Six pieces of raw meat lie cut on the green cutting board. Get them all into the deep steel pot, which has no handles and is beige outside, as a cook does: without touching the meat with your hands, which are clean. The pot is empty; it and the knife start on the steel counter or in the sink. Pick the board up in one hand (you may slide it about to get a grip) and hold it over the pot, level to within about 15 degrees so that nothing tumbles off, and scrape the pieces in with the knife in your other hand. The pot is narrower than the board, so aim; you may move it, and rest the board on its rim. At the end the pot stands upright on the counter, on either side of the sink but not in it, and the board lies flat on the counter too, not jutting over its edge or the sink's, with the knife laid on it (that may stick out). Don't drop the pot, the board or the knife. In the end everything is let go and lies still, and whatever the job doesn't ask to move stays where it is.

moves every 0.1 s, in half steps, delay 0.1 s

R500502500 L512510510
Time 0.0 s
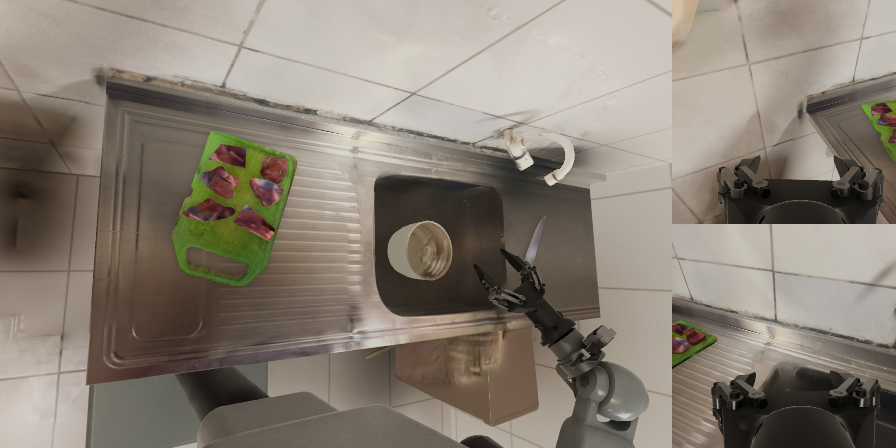C560 R669634255469555578592498538090e663602111 L449634255533557575591499460090e445604116

R501504498 L525522520500498500500
R504508498498496499500e508454495 L558542539498496496489e475478517
R505512496498494496500e511442498 L582560554495496492489e459470531
R509520494493496496500 L600578551489500491486
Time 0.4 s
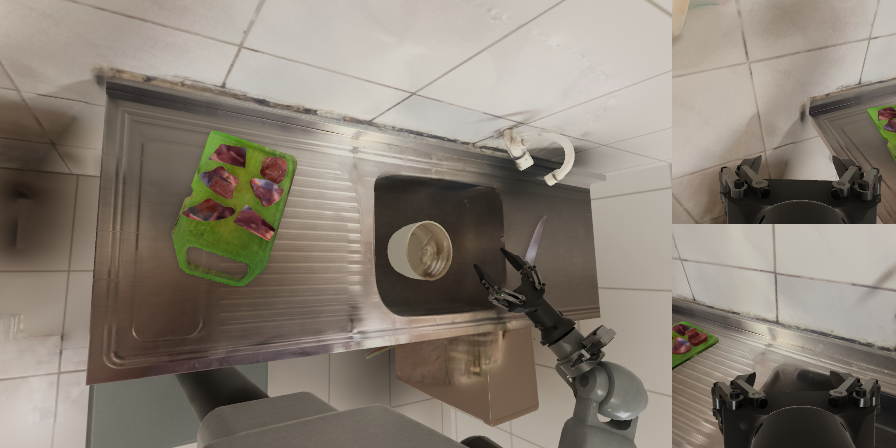C560 R669634255468554578591497540090e663599111 L455640262531557576593498464084e442603119

R506518494495496497500 L602578552488500490491
R507514497498494496500 L606576553486500489489e427480593
R505516496498494496500e511462505 L607576548484498488493e421462614
R505516496495494497495e511458505 L610582532479498489490
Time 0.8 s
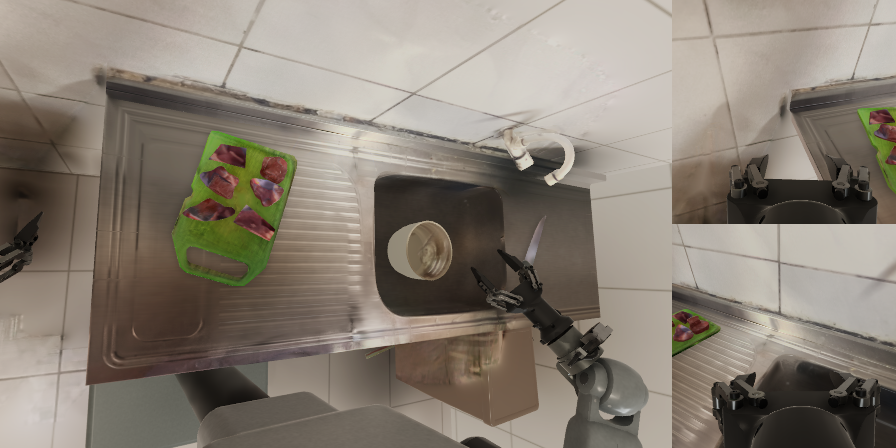C560 R671637255466557575590495544090e666594112 L477657276534562571594486467068e427599140

R507520493493496496495 L613582524475496491493
R507514497498494496495 L616572511474490496489
R505514496497494498500 L616568495471488501492
R507516497497496498500 L618556466468482506489
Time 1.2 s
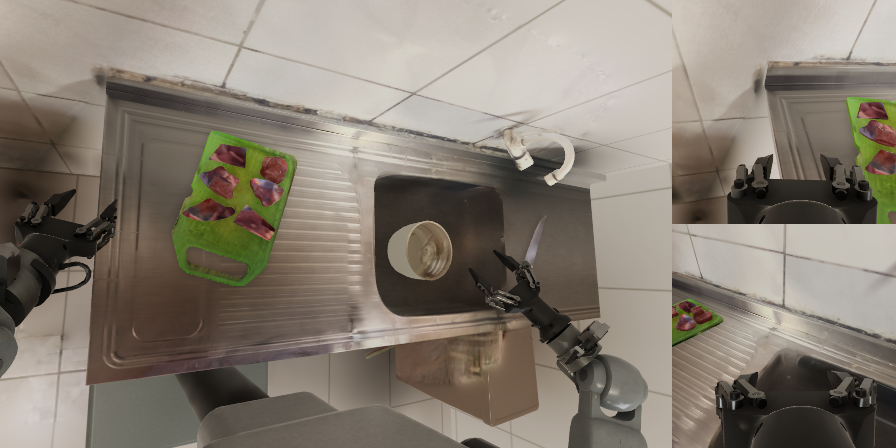C560 R672640253465560572588494548084e667589113 L500673280531573561595477480056e419589176

R505516496498494496500 L610544449466476512493
R505518496498494496500e509484508 L607530416465472518500
R505516496497496498500e509484508 L599514406469466523500e622488742
R506518494495496497500 L588510409473470521500e637512700
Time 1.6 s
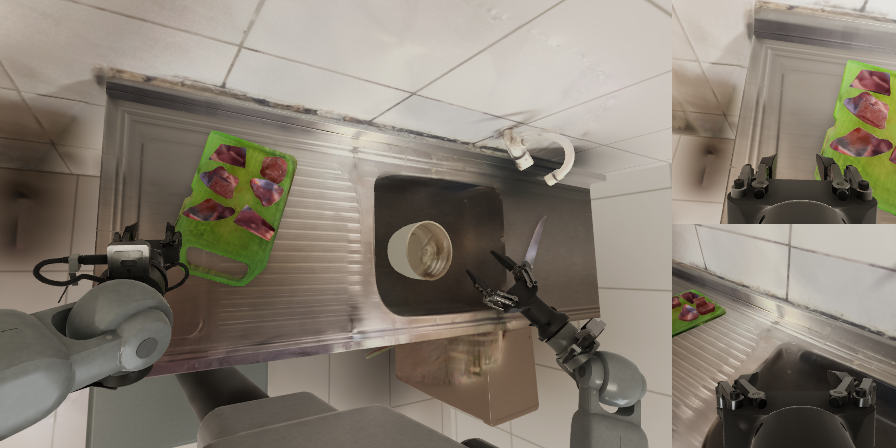C560 R673643253464561570586493551084e669588114 L518680267505589546599489511050e430578223

R505516496495494497500 L576514420477474518500
R505516496497494498494 L542530463488484511500
R505516496498494496494 L523544493495494504500
R505518496498494496495 L501546506
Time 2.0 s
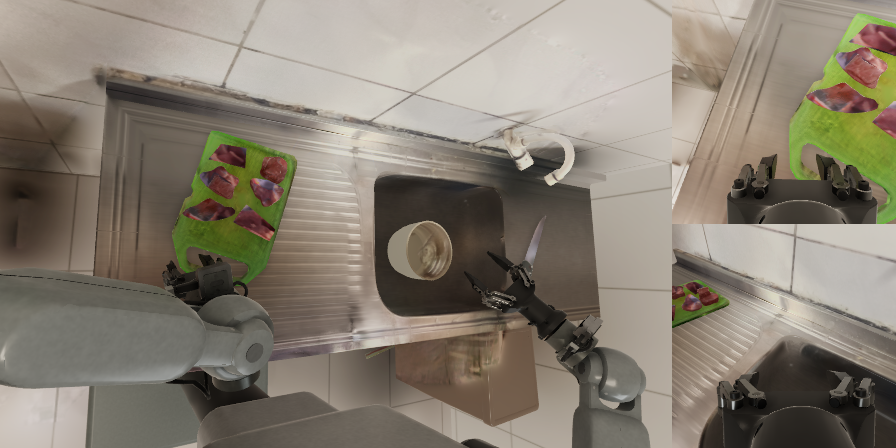C560 R674645252463564567584492554079e671586116 L528686257492593536597499525050e450581248

R505516496497494498500 L499538509
R505516496495494497500 L497522505
R505516496496494495500 L497510501e505494503
R505514496498494496500 Le505490503
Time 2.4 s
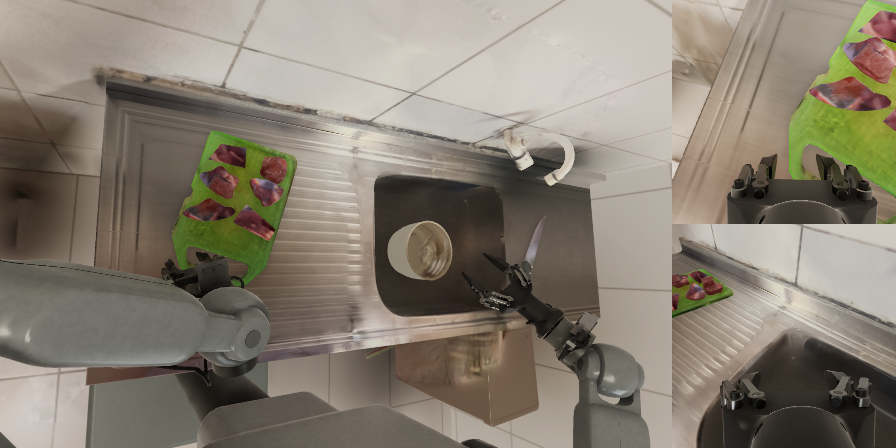C560 R675648251461566564581491558078e672585118 L528691258491593535597500525050e452584250

R505516496497496498500
R505516496497496498500
R503516495497494498500
R505516496498494496494 L496500502500502500500
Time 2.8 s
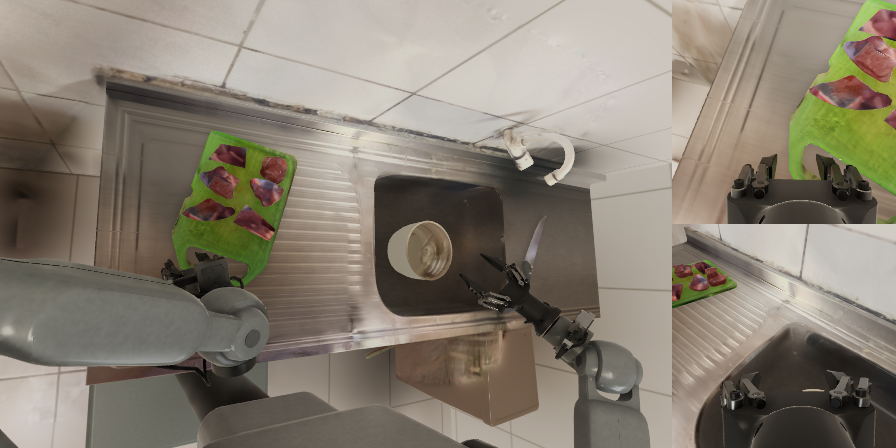C560 R676650251461568562579490561078e673585119 L528691258491593535597500525050e452583250

R505516496496494495494 L492500502500504500500
R505516496495494497495 L470500507500512500500
R505516496497494498500 L452500508500520500500
R507516497498494496500 L436500512500522500500
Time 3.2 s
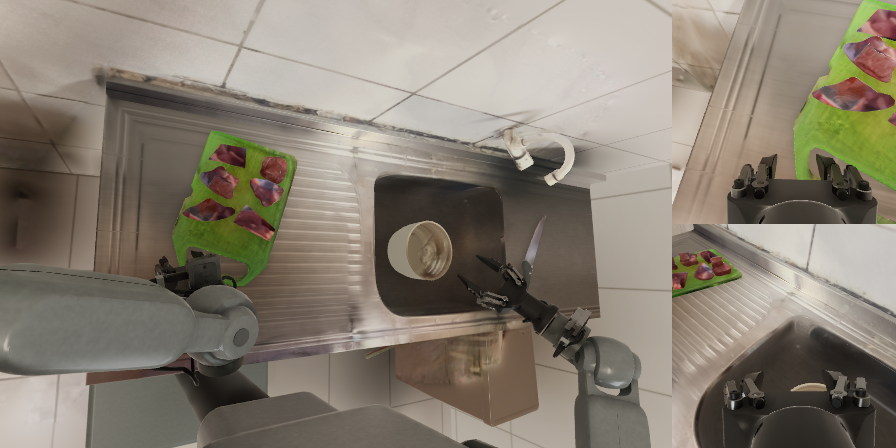C560 R677653250460570559576489565072e675584121 L523691260495593536599499516050e445580244

R505516496498494496500 L430500513499524502500
R503516495497494498500 L426500517499524502500
R504516493497496498500 L427500518500526500500
R505516496497496498500 L427500522500524500500
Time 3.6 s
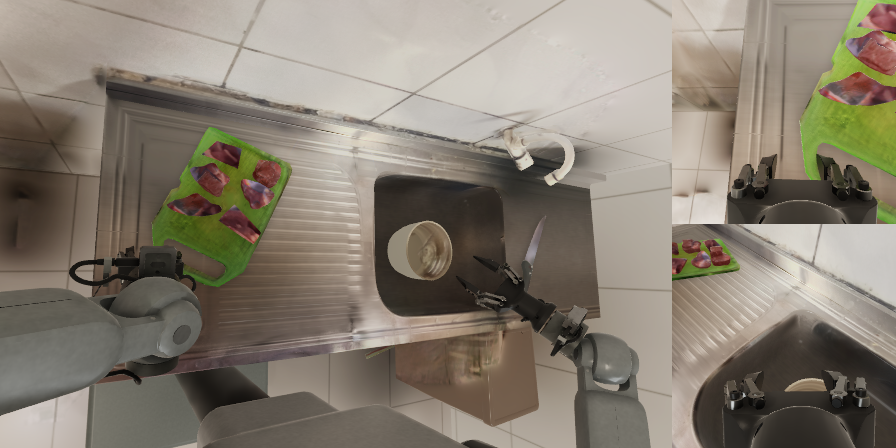C560 R678656249459572556573489567071e677583123 L510691263503593536600499495050e431575226

R505516496495494497500 L427500525499522502500
R505516496496494495495 L426500531501522503500
R505514496498494496495 L428500532502522501500
R505514496498494496495 L429502533500520500500
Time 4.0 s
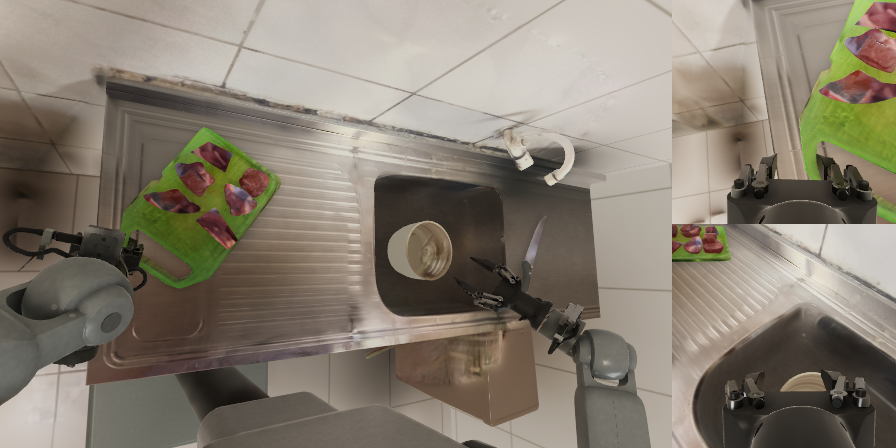C560 R679659249459574553570488571068e678583124 L497691268510593535597499475050e421574208

R505518496497494498500 L430502536500520500500
R505516496497494498500 L429500541500520500500
R506516494495496497500 L429500541499520502500e495488473
R505516496498494496500 L428500542501520503500e502474494
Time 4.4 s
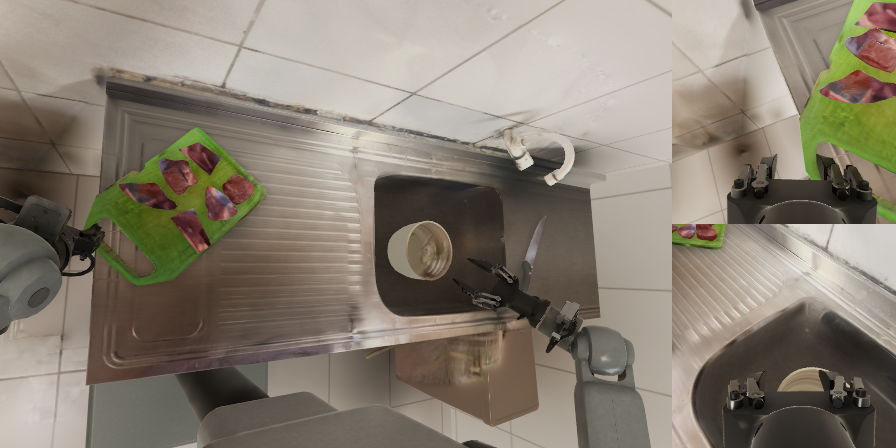C560 R680661248459576550567488573065e679582126 L485691275516593532591498459050e418575197

R505516496498494496500 L427500544501520503500
R506518494495496497500 L430502543501518503500
R503516495497494498500 L432502544501516503500
R503516495497494498494 L446502532499512502500e519450538
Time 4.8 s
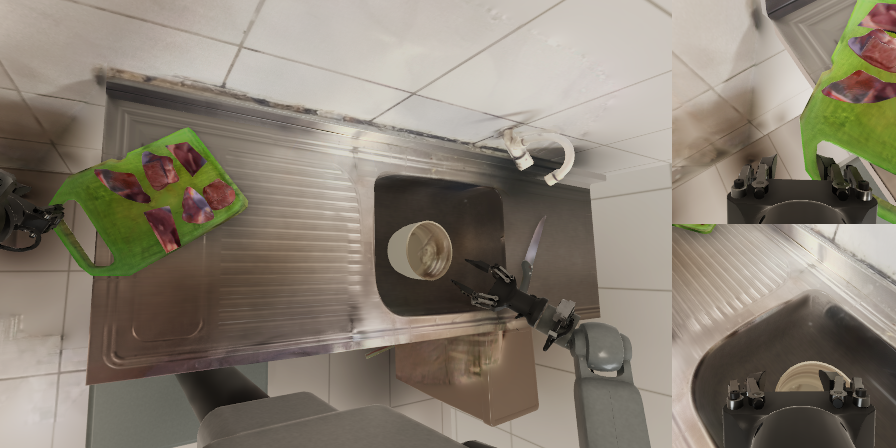C560 R681664247458578547563488576065e681582128 L473691283521593530583499445050e419570198

R506516494495494497494 L458502525501508503500e523444543
R505516496498494496495 L472502511
R505516496498494496500 L485502502
R506516494497494498500 L497502498e513474520
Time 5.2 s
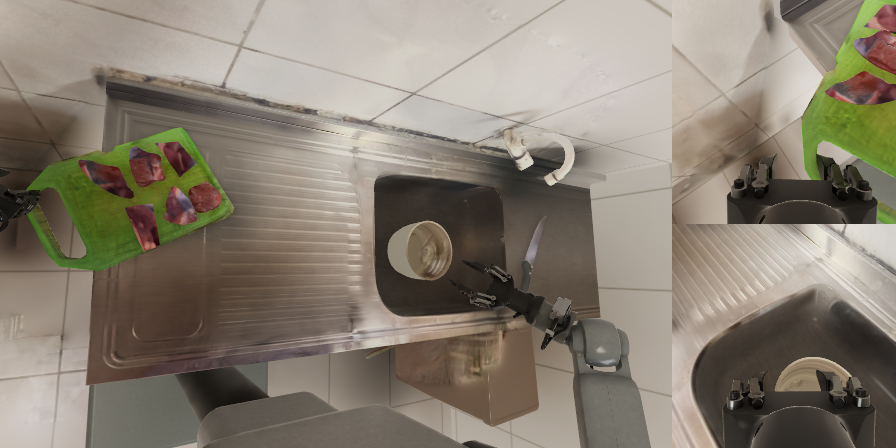C560 R682667246459580544560487579059e682581130 L468691286521593530581500442050e422563204

R505516496497494498500 Le517466525
R505516496496496495500 L494500498
R503516495496494495500 L497502498
R503516495497494498500
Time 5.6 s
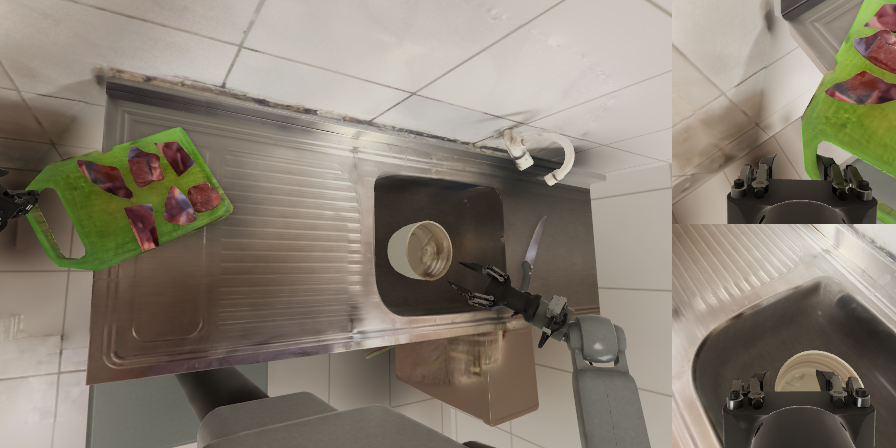C560 R683669246459582541557487581059e683581132 L468691286521593530581500442050e424560206

R505516496497494498500 Le520470524
R506516494498494496495 Le522466528
R503516495498494496495 L496498500
R504516493495496497495
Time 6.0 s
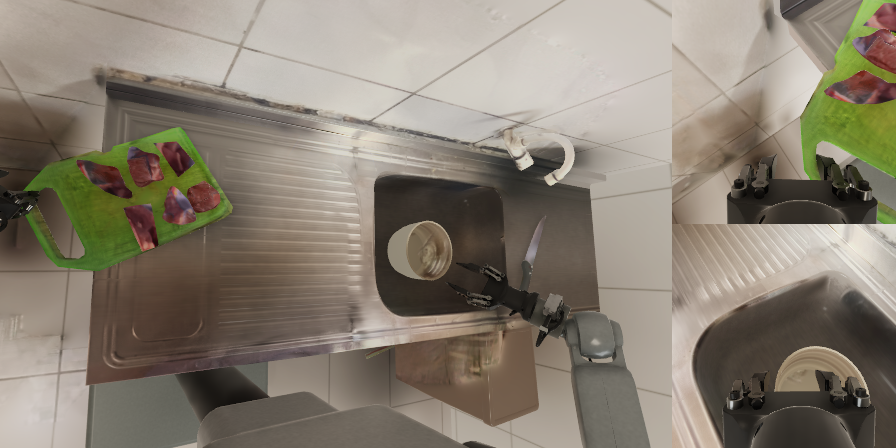C560 R684672245459583538553487584056e684581134 L468691286521593529581500442050e425557208

R505516496495496497500
R505516496498494496500 Le514478519
R505516496498494496500 Le516478520
R506516494497494498500
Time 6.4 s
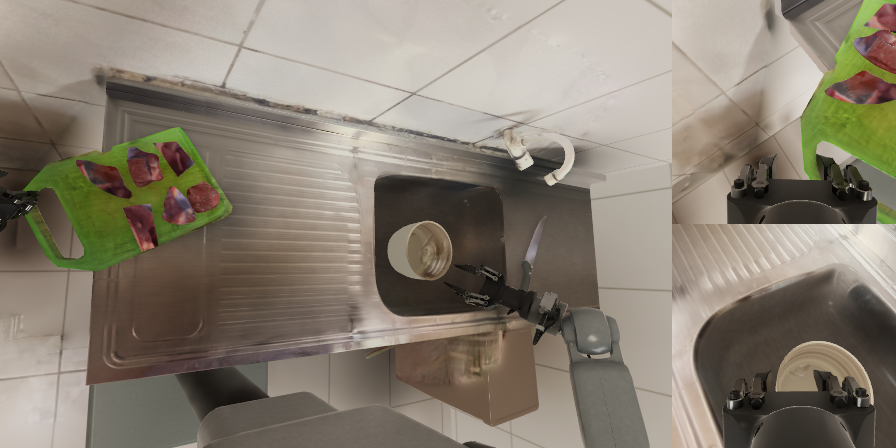C560 R686675244460585535550488586053e685581136 L467691286521593529581500442050e426556210

R505516496497494498500
R506516494495496497500 L500498500
R503516495496494495500 L500496500
R503516495498494496500 L501484498499498497489
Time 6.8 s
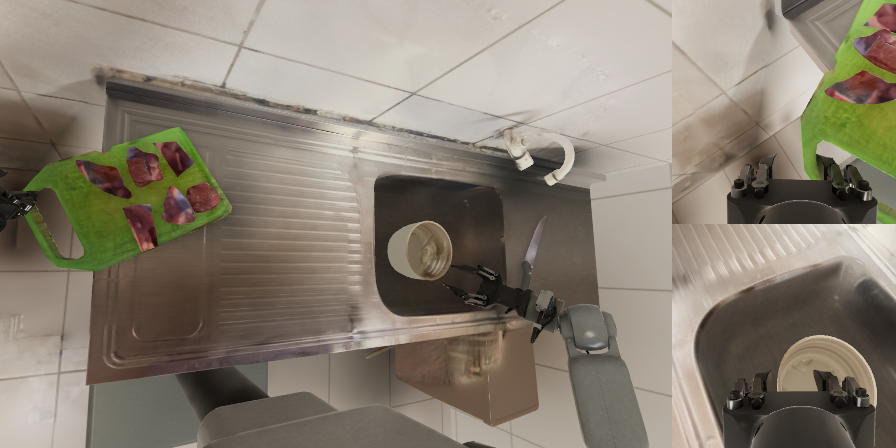C560 R687677244461586532546489588053e686580138 L467691286521593530582500442050e427554210

R505516496497494498500 L502470497500496493489e504478486
R506516494497494498500 L503466483498484477493e487490456
R505516496498494496500 L502470471497474467500
R503510495 L498486480498482480500
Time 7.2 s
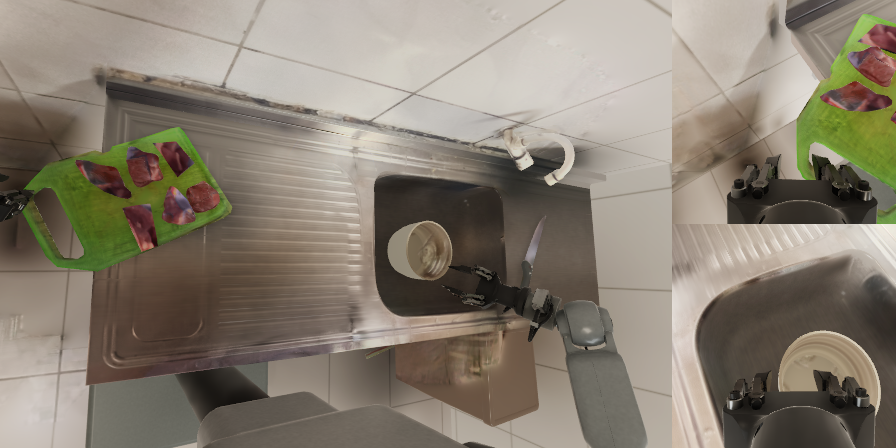C560 R688680243462588529542489590053e687580139 L468685282531590531586487452039e425553204

R501504498 L500494496499496494500
L503496502
L501498503
hold
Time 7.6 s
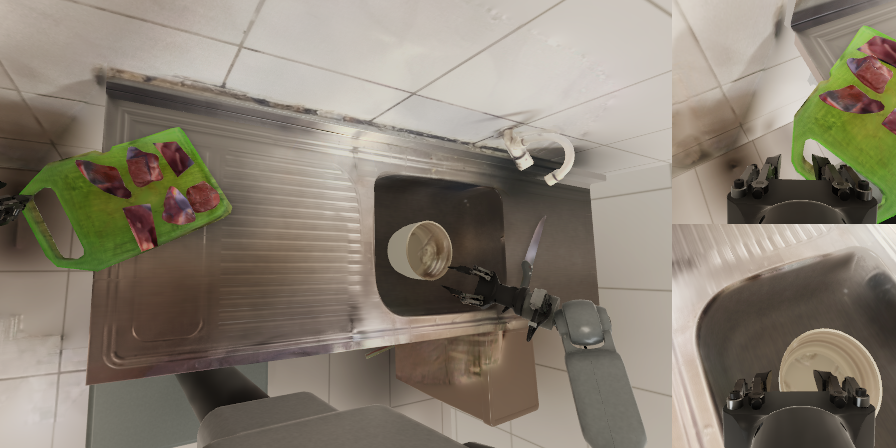C560 R688680243462588528542489590053e688580140 L468684282532589531587485453039e423555198

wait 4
R502506497498498499500 L503496481498480477500
R505512496497496498500 L505494458496462455500
R505514496497494498500 L501502446494456446500
R502514497498494496500 L500500448494456446500
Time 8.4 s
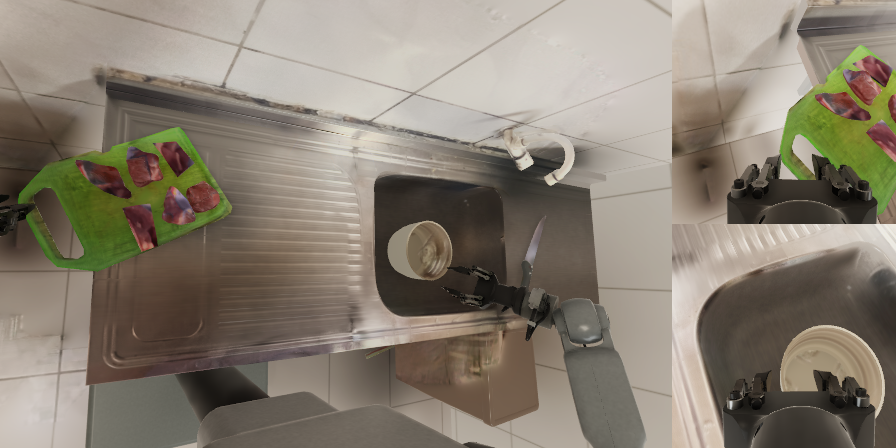C560 R689682242462589526539490592053e688580141 L469682276549579537587459473039e420557191

R502514497498496496500 L500506443494456446500
R502512497497494498500 L505512439493456448500
R502512497497494498500 L511520434493456448500
R504514498498496496500 L517520432494458446500
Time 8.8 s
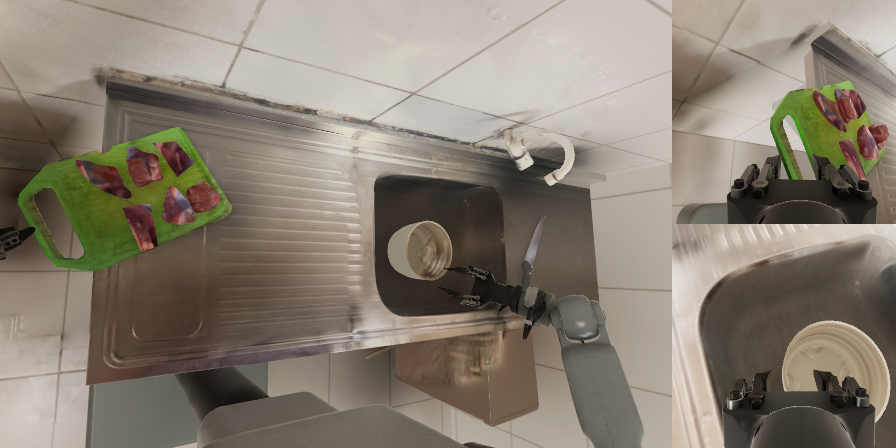C560 R690685241464590523535491593053e689580143 L470682265562557554568426501039e419562185

R504514498498494496500 L524524428492460445500
R503512495497494498500 L529526428492458445500
R505512496497494498500 L537526445496466450500
R505514496498494496500 L544524464503474454500
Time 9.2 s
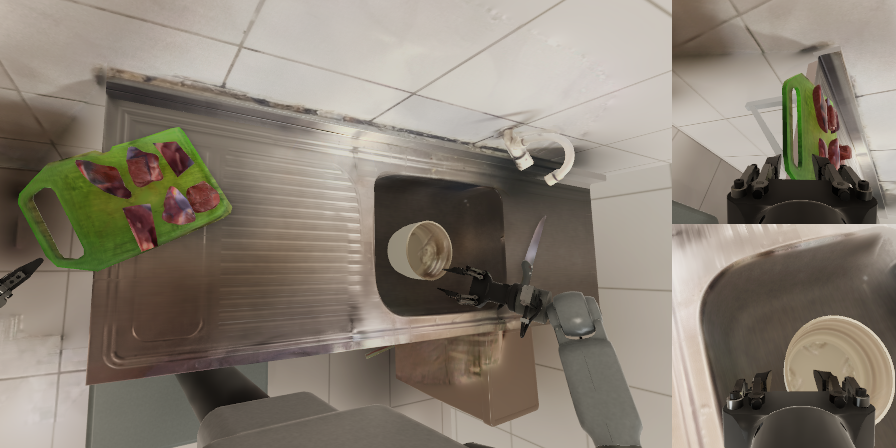C560 R691687241465592520531491595053e690580145 L475686253563534570530406518039e416576182

R502514497498496496500 L547518508514484464500
R502514497497496498500 L550518536521494471500
R502512497497494498500 L543506556527498477500
R504510498498494496500 L536506556524498480500
